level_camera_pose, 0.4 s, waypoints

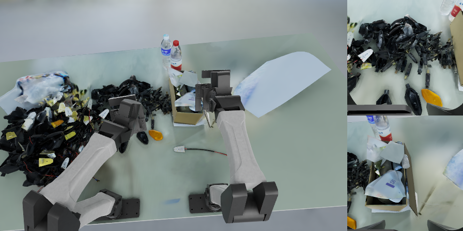R 132 628 442, -4 70 72, 100 2 4, 74. L -184 689 381, -15 69 70, 98 1 20, 71. Camera 844, -1 85 53, 100 2 0
R533657360496570572600502504074 L454672345485569570598501520071

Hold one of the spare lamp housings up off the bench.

L469697338460571557583502556068
